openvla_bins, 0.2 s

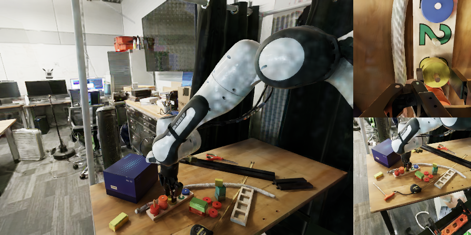R -24 331 756, 5 97 24, 63 16 -76, 35. Camera 551, -3 -97 -26

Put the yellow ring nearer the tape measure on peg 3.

128 128 128 128 128 128 161
